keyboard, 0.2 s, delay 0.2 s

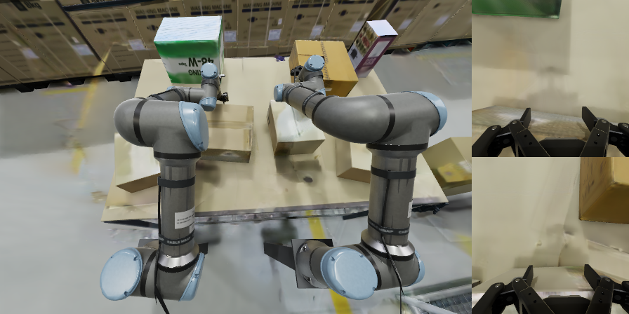R 338 777 771, -1 96 29, 100 -1 5, 88. L -118 794 750, -1 95 30, 100 -1 6, 87. Camera 905, 0 90 44, 100 0 0

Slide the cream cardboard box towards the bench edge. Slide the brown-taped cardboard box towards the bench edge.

R> a1 s12 L> s11
